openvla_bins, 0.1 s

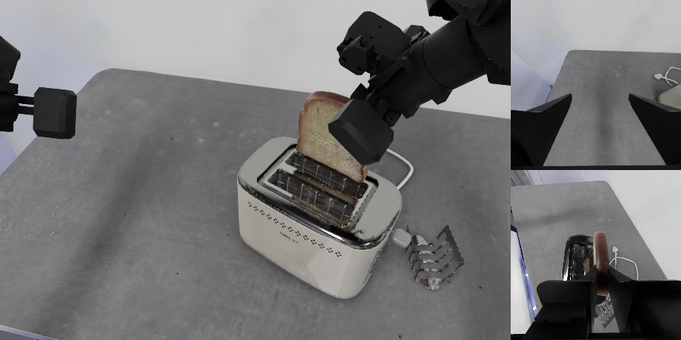R 126 -73 494, -38 21 90, 59 -69 42, 7. L -316 -87 563, 12 -11 99, 99 12 -10, 86. Camera 630, 0 -69 -72

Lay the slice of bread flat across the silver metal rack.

135 125 130 136 130 126 0 128 128 128 128 128 128 255
